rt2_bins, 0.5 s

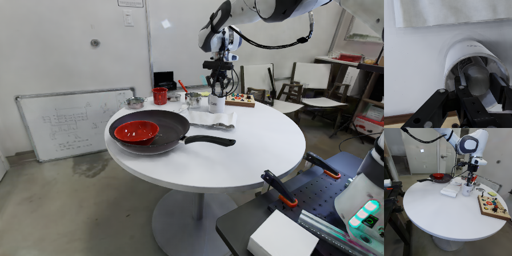R 743 -161 98, -3 0 -100, 79 61 -2, 34. Camera -29 480 417, 75 -47 -47, -52 -85 3

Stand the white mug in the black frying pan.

0 128 128 128 129 128 128 112
